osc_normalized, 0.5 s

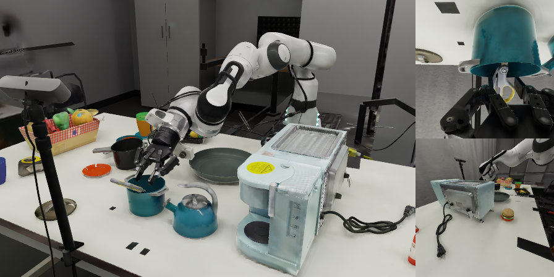R 913 -249 100, 84 0 -54, -2 100 -2, 42. Camera 1616 296 555, -84 -41 -36, -44 90 0

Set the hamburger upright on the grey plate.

[-0.331, 0.053, 0.144, -0.060, 0.096, 0.046, 0.04]
